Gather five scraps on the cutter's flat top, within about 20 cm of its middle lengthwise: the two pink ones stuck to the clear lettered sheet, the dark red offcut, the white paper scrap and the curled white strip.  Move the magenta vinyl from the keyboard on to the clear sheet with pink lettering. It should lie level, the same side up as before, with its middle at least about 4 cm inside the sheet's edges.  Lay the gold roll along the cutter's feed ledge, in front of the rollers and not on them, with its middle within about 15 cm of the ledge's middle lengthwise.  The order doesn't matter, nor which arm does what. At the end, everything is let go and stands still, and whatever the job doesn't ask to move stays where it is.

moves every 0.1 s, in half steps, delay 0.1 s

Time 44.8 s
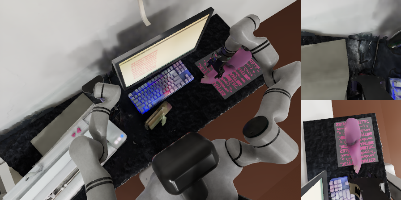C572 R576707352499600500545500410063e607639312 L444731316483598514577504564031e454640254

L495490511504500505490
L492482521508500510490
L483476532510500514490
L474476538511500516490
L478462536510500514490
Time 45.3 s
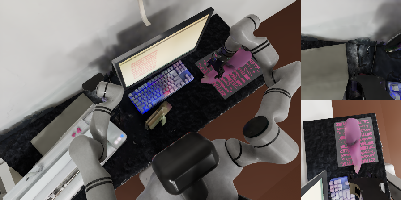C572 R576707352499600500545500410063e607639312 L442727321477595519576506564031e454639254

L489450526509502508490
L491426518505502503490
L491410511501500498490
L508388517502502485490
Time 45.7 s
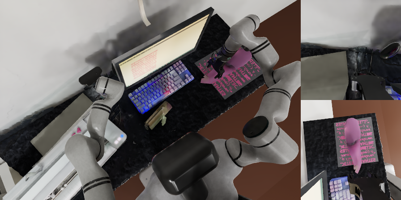C572 R576707352499600500545500410063e607639312 L440716325473593523577506564031e453634255

L521374523502504473490
L514364508503510469490
L511360493505516470490
L485374456504526479490
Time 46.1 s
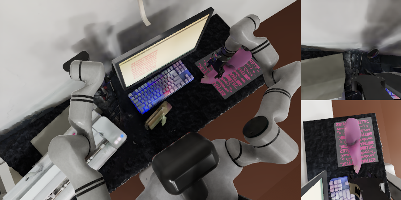C572 R576707352499600500545500410063e607639312 L443691327492596525581491558031e448621254

L470390427501536487490
L445430395500540500490
L437452386503540507490
L428480373500542512490
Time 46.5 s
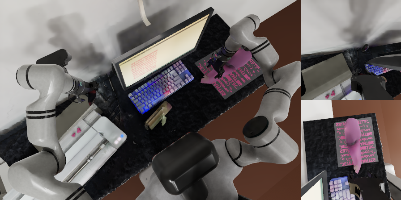C572 R576707352499600500544500410063e607639312 L438671312505596527593486533031e433614243

L423492373500542512490e430524400
L427506375500546512490e444528397
L424518376498548511490
L426532379496550510490
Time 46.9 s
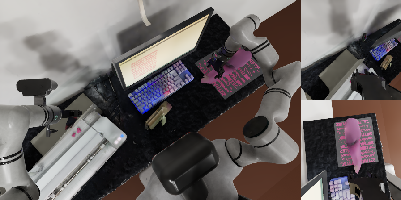C572 R576707352499600500544500410063e607639312 L424670288506596526600494497031e419619222

L427542382497550508490
L431554391496550507490
L434560398494546506490
L456564430494530501490
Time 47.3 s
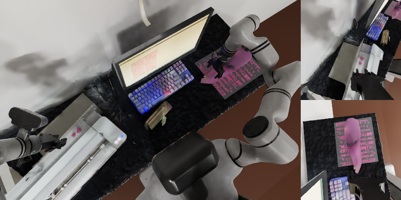C572 R576707352499600500544500410063e607639312 L410679265509597521591500458031e414623204

L474564458496516500490
L491552485498508499490
L497540493
L500520500500500500514
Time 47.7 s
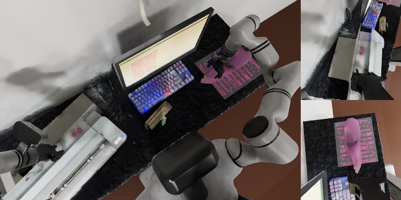C572 R576707352499600500544500410063e607639312 L405690258511598517585500448031e414627198

L503508499500500500508
L502502501500500500506
hold
hold
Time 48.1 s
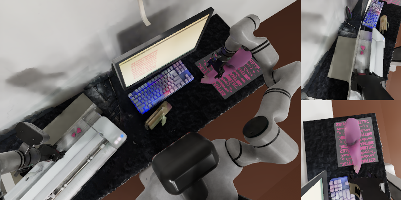C572 R576707352499600500544500410063e607639312 L405691257511598517585500447039e414628197

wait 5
L500474496
L499448490501498498500
L509432489501490498500
L523434486499482497500
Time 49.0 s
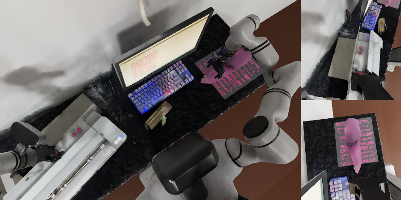C572 R576707352499600500544500410063e607639312 L406685256511598518586499450038e414626197

L561452486493472496494
L589468482485462493494
L613496481476458492495e500476519
L623516484470452495500e500476538
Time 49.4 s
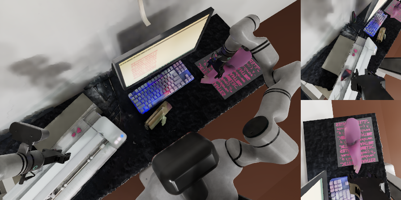C572 R576707352499600500544500410063e607639312 L420678253512598513596491475033e414622198

L627532484467454496500
L628540487466458493500
L627550492469456493500
L627556496470454495500e521522581
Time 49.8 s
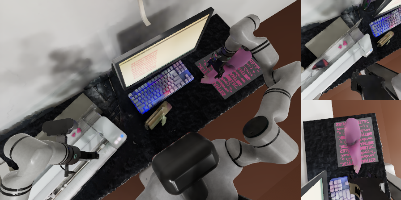C572 R576707352499600500544500410063e607639312 L445685250515599493598487516032e415621210

L622566507475452499500e526530580
L616572518483450501500
L598586535494450510500
L584596547501448517500
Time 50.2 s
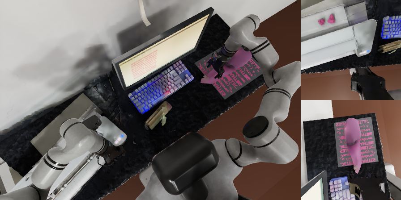C572 R576707352499600500544500410063e607639312 L468699252518597484583494556032e421628225

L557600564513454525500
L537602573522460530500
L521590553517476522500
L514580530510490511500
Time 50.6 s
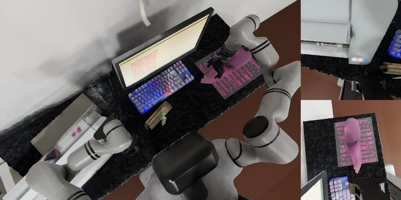C572 R576707352499600500544500410063e607639312 L477719264503600497559500580032e430638237

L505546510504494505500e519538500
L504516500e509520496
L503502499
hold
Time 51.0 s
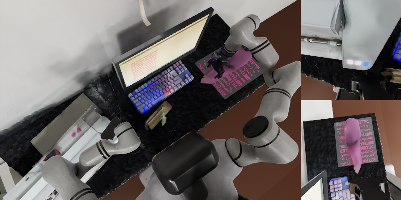C572 R576707352499600500544500410063e607639312 L478728267500600500556500583032e435644238

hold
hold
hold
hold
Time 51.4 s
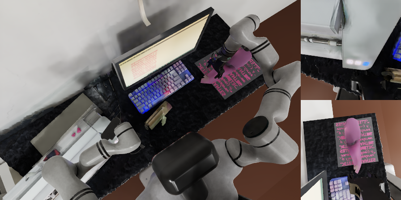C572 R576707352499600500544500410063e607639312 L479728267500600500556500583032e435644239

hold
L523482498491500492500
L543464496482500484500
L576464495483502478500
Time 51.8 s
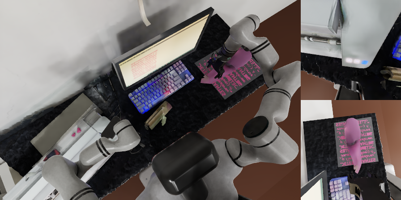C572 R576707352499600500544500410063e607639312 L481725267504600496556501583032e436644240

L600472491488500474500
L584510486491502480500
L552546485492502486500
L522538488494500494500
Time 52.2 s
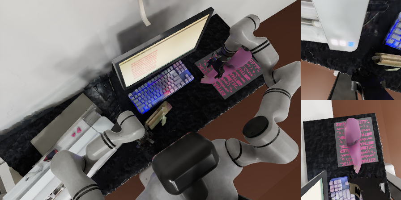C572 R576707352499600500544500410063e607639312 L497724265518598488557500582032e440645243

L508512495
hold
hold
hold
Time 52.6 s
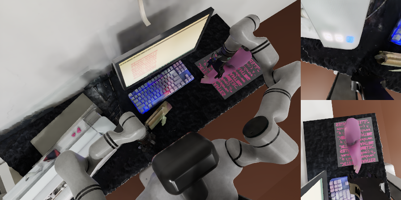C572 R576707352499600500544500410063e607639312 L498727264520597486556500583032e442648242

L503506499
L504512498
L505512496
L502512497
L502514497
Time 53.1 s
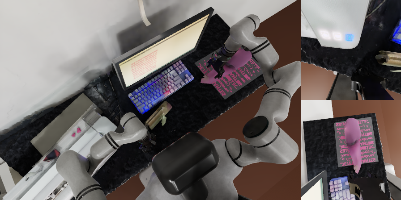C572 R576707352499600500544500410063e607639312 L499729264520597486557500582032e442649242

L501514498
L501514498
L501514498
L501514498
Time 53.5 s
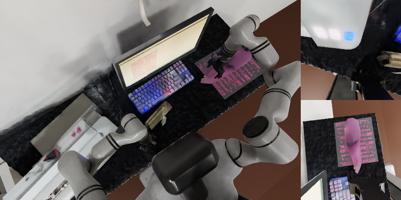C572 R576707352499600500544500410063e607639312 L499731264520597486556500583032e443650242

L500514500
L500500500
hold
hold
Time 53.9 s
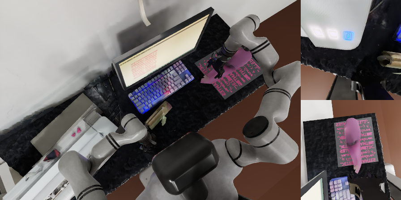C572 R576707352499600500544500410063e607639312 L499732264520597486557500582030e443651242

hold
L500502500500500500485
L500504500500500500485
L500504500500500500474
